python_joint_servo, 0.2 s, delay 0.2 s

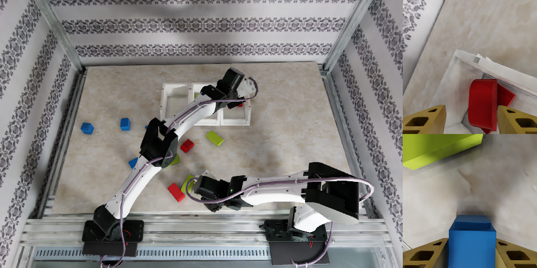R joints 73 88 41 -23 11 27, 116 -28 23, 28 26 -93, 70 -72 1, 31. L joints -39 153 142 -30 -7 34, 522 -137 98, 64 -40 -66, -77 -41 -49, 41. Camera -163 -1 960, 49 1 -87, 0 -100 -1
right.servo_j([1.268, 1.531, 0.707, -0.407, 0.184, 0.468])
right.gripper.move(0.031)
left.servo_j([-0.682, 2.662, 2.470, -0.532, -0.116, 0.596])
left.gripper.move(0.041)

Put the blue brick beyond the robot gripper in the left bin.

right.servo_j([1.267, 1.516, 0.708, -0.401, 0.181, 0.468])
right.gripper.move(0.000)
left.servo_j([-0.588, 2.248, 1.943, -0.437, -0.084, 0.473])
left.gripper.move(0.040)
